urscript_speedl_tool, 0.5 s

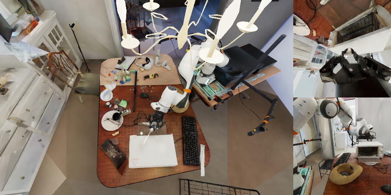R 46 911 315, -38 74 -56, 85 4 -52, 44. Camera 1195, 0 84 55, 100 0 0

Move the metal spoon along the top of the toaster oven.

speedl(in_tool([-0.014, 0.052, 0.076, -0.01, -0.02, 0.06]), a=5)
rq_move(245)
